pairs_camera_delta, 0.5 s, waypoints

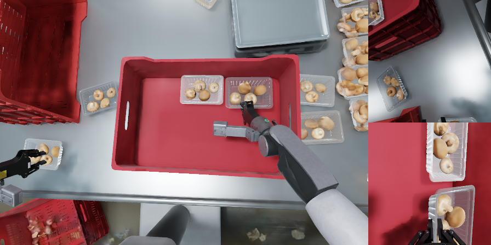R 213 -59 855, -10 -46 88, -4 -88 -46, 7. L -479 120 788, 47 -19 86, -19 93 31, 25. Camera 937, -12 -17 -98

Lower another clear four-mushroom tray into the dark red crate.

R: position x=+6 y=-6 z=+29 rotation rx=-0.6 ry=+0.1 rz=+0.2 grip=-3 | L: position x=-89 y=+68 z=+89 rotation rx=+2.5 ry=-0.2 rz=-7.0 grip=+1
